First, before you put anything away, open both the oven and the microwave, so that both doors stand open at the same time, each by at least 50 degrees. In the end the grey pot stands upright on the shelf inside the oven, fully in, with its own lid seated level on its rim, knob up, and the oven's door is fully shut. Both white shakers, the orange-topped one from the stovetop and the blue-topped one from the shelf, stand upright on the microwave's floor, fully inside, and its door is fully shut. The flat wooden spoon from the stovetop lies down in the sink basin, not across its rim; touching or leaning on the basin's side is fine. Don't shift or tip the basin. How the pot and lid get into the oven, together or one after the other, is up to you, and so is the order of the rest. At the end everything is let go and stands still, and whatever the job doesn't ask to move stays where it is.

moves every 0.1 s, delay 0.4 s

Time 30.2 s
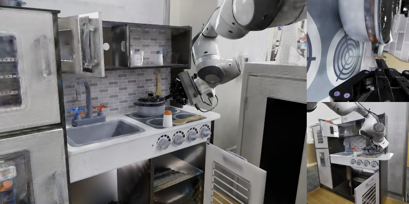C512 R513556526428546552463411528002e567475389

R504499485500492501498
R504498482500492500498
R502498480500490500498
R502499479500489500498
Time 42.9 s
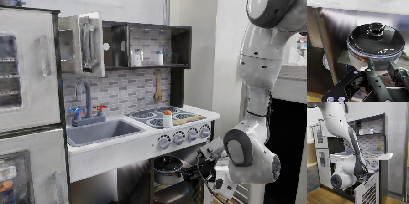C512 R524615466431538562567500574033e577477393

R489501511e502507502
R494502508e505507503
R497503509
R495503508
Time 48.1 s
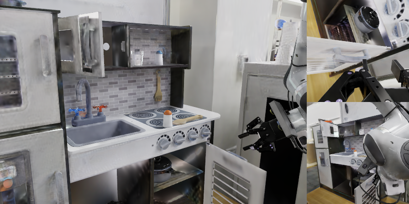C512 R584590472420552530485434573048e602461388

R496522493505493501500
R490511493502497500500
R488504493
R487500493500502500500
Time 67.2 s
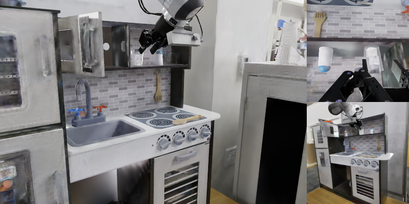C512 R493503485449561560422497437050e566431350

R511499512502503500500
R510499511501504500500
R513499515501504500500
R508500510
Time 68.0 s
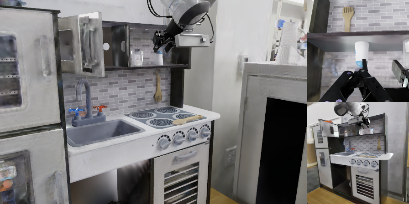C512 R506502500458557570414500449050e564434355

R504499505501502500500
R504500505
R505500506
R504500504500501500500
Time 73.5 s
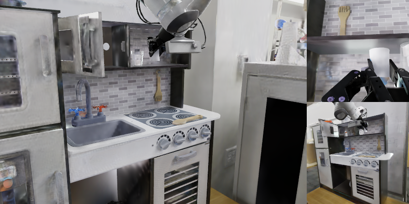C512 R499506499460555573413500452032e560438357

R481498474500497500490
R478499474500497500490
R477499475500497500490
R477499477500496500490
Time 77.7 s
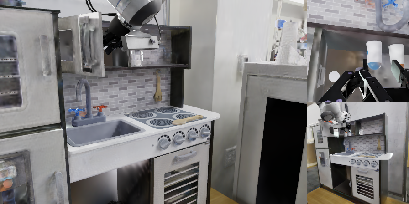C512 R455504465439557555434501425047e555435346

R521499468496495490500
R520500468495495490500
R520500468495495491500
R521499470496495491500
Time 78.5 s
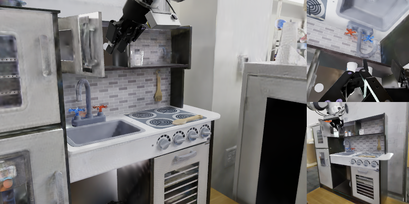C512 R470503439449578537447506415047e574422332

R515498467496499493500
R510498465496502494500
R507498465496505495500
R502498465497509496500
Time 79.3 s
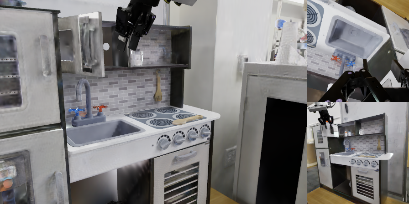C512 R481501412466591525450505413047e594418326

R486498470499519500500
R481498476500519500500
R476500481501519500500
R469502489503518501500
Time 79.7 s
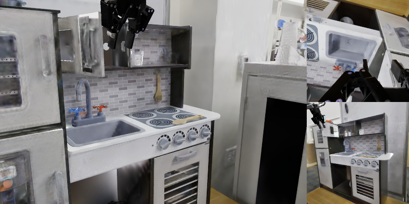C512 R478500397473592528431502427047e596417322

R466502494504518501500
R465503497504517501500
R465503499504517501500
R466502500504516501500
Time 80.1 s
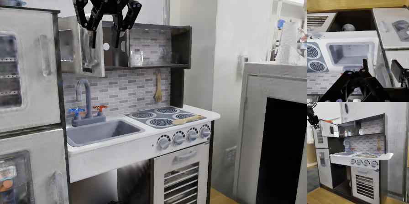C512 R470500387481592534414501449047e590417321

R467502500504516501500
R485501506502509500500
R501500511
R513499513
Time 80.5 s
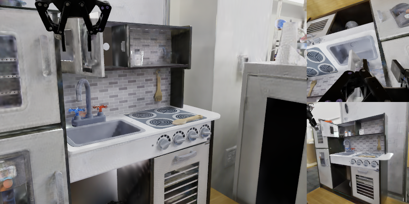C512 R456502386489590543404500473047e576420323

R512499509500498501500
R511502508500497501500
R513501512500496501500
R516500516500495500500
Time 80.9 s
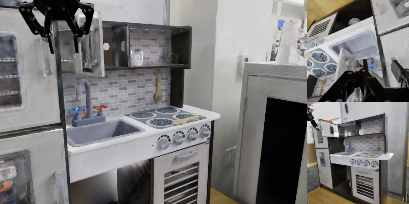C512 R451502389494588546401501485047e568422325

R517501516500494500500
R518501518500493500500
R519501520499493500500
R519500523499492500500
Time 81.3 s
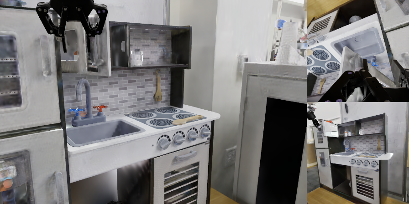C512 R457502394491588546402500481047e573421325

R517501525499492501500
R516501528500492501500
R516501529500491500500
R513500530500491500500
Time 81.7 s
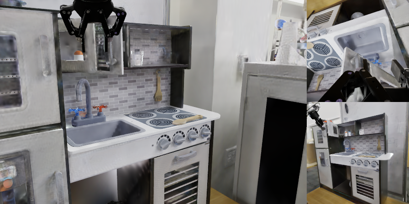C512 R465502403488588545404501472047e579419325

R512501530499491501500
R509501531499491501500
R506502533499491500500
R503501534500492500500
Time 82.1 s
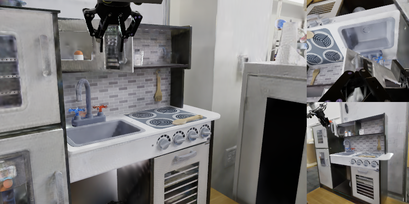C512 R472502415483588544408501461047e582419326

R501500534500492500500
R499500534500491501500
R498500535499491501500
R495500536500491500500
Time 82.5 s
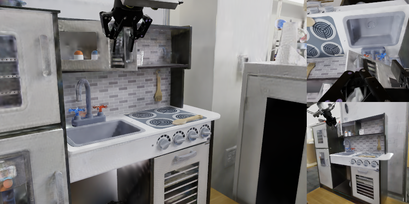C512 R476502427478588541413501452047e581419329

R493500535500492500500
R493500519499495500500
R493500516499495500500
R493499516500495500500
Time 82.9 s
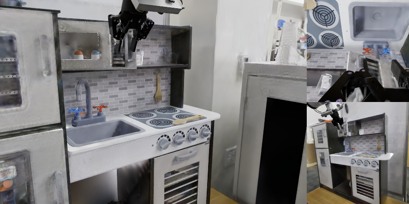C512 R477502441473588538419500442047e576422334

R493500522500495501500
R495502514499496500500
R494500508499497500500
R495499508500497500500
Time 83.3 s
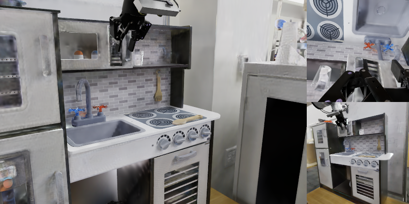C512 R475502452470588536425501434047e570425340

R495500510
R496502508
R495500506500498500500
R497500505
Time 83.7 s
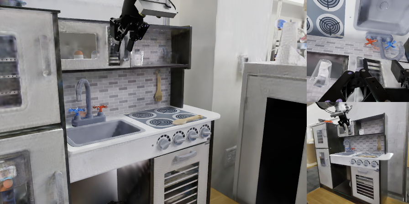C512 R474502458468589534428501431047e566428344

R496500506499498501500
R496500506
R496500504
R497500502
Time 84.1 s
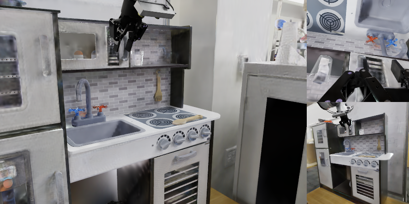C512 R472502461468588534429501430047e565430346

R497500502
R497500502
R497500502
R497500502
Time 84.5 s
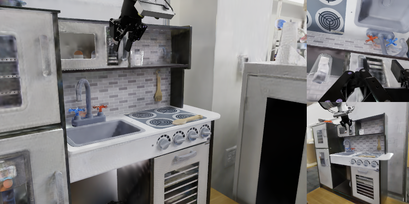C512 R472502463467589532430500429047e564430347

R497500502
R497500502
R497500502
R506502494501501500494
R514505486501504500494
R521512490500511500500
R520516501500516500500
R517521511500518499500
R515521509500518499500
R516518507500518499500
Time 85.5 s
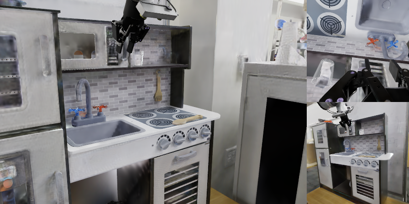C512 R475504460469589534426499433041e565429346

R518517508499518499500
R517519508499518499500
R516519508500518499500
R516518508500518499500
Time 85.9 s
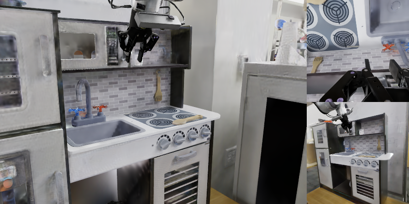C512 R483512463479589540411499455041e565429344

R517519507500518499500
R519520508500518499500
R519520508500518499500
R521520507500518499500
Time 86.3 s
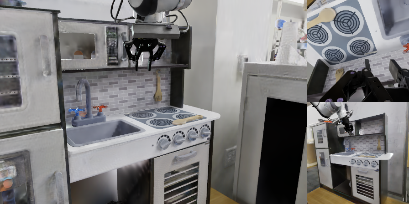C512 R491519466491590543402499481041e561430345

R521520508501518498500
R522520507502518498500
R522521507502518498500e490509506
R524521507502517499500e492509507
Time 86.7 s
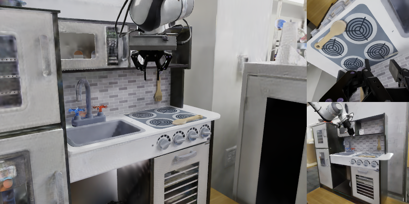C512 R499528469503590543400500508041e557433346

R525521507502517499500
R524523506502518499500
R522523505501518498500
R511513504501510499500
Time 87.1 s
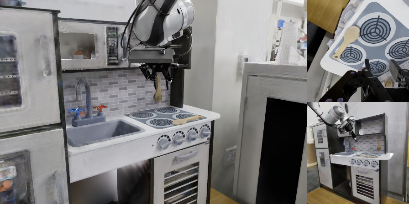C512 R509536471517589542406501535041e552437347

R510510504501508500500
R513511502501510500500
R516514503500510499500
R507510503501506500500
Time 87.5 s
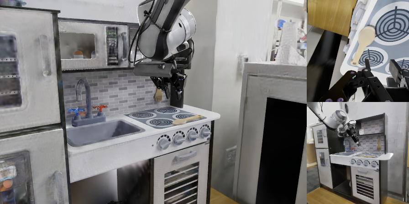C512 R519545474528588539418502557041e548442349

R505506502500505500500
R507506502500505500500
R506508502500505499500
R504507502500504500500
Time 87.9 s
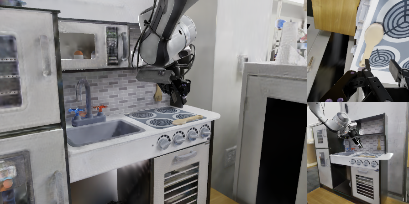C512 R524550475534587536426501567041e545445351

R504506501500504500500
R505505502500504500500
R505506502500504499500
R502505501
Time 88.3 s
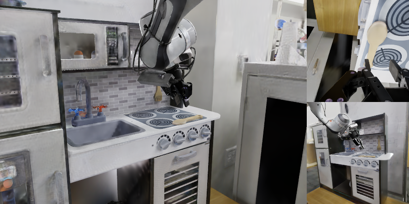C512 R527552475537587534431501573041e544447352

R500502501
hold
hold
hold
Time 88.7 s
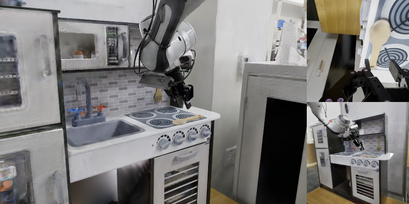C512 R529554476539586532436501576041e543449353

hold
R505508506
R509514512500498500500
R510519514
R505517510
R502513505
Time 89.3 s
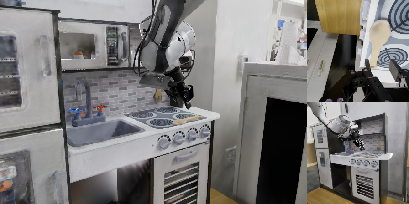C512 R529554476539586532436501577041e543450354

R501508504501499500500
R502508503
R500507501
R500508501
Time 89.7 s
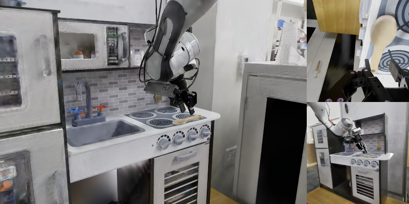C512 R533561480539586532435501576041e542453357

R500508501
R500508502
R500507502
R500505501
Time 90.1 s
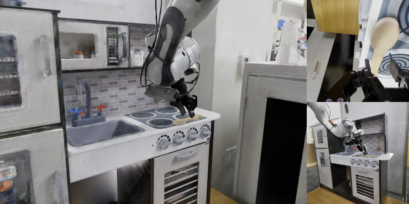C512 R534564481539586533434501575041e542455358

R500502501
hold
hold
hold
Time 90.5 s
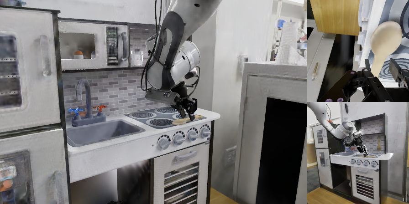C512 R534567481539586533434501575041e541456359

R499500500500500500460
R499500500500500500460
R500500500500500500461
R500500500500500500471
R500500500500500500480
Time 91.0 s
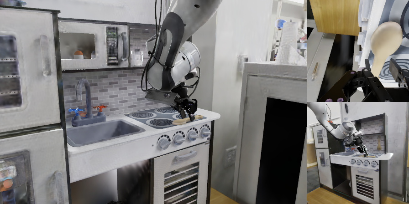C512 R534567482539586533434501575040e541457360

R500500500500500500482
R500500500500500500482
R500500500500500500482
hold
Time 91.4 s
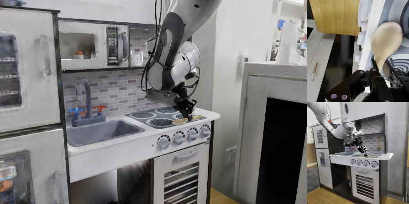C512 R534567482539586533434501575018e541456359

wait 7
R501488497
R502476495
R492473489499497500490
R481482485498494500490
R473496485498493501490
R473500486499493501490
R472499487499492501490
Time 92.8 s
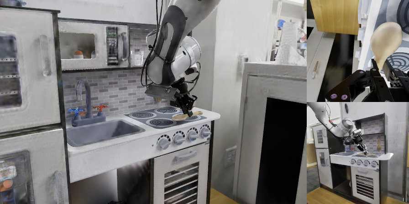C512 R533561481538586534433500575018e542454358

R471499486498492501490
R471500486498492501490
R472499488498492501490
R471499487499492501490
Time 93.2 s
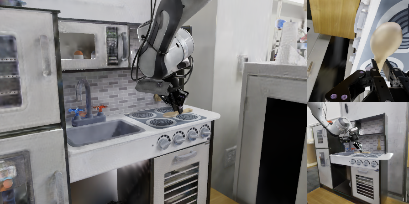C512 R524559476534587535427501568018e542450354

R470499486499492501490
R471500486499492500490
R472499487498493500490
R472499488498493501490
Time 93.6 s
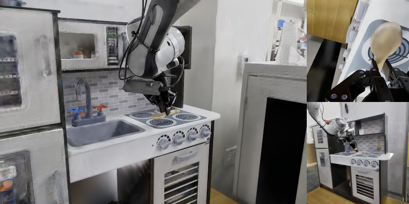C512 R511559470528589536419501559018e542449351

R471499488498492501490
R470501487498492501490
R470500486498492501490
R470500487498493501490
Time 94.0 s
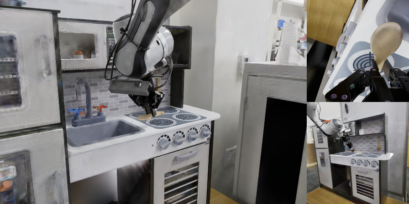C512 R498559464523590537413502549018e540449349

R471500487498493501490
R470502488498492501490
R470503488498492501490
R472509491499494500490
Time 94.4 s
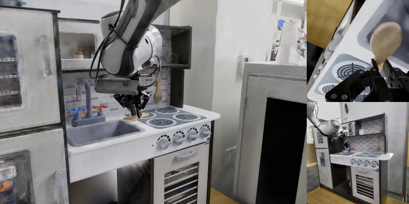C512 R485558459517591538408501538018e539449348

R473515495499496500490
R477524500
R481527504
R491516505
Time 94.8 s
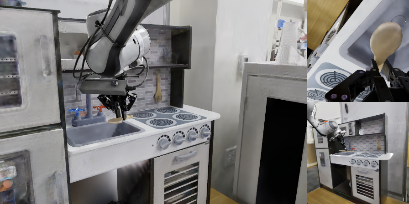C512 R471559453511592537404500527018e537452348

R494514503
R496514500
R495520501
R495515502
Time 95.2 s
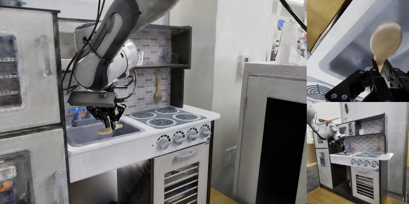C512 R463568452510593537403501524018e532460350

R498509502
R500507500
R500510500
R499510500
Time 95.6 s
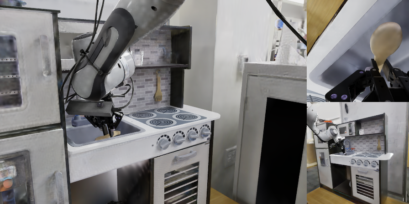C512 R461574453510593536403501524018e531465352

R499507501
R499506501
R499508501
R499506500
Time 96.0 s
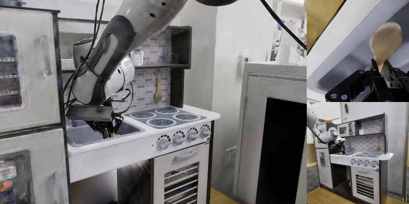C512 R461578453510593536403501524018e530467352

R499503500
hold
hold
hold
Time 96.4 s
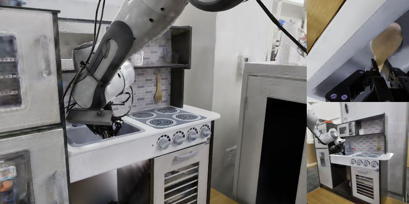C512 R461581453510593536403501524018e529469353

hold
R501499500500500500516
R501499500500500500516
R501498500500499500516
R501498499500499500508
R502488499
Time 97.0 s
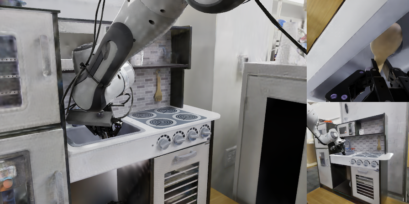C512 R461581453510593536403501524018e529470353

R504479498
R507470496
R509470494
R510472491
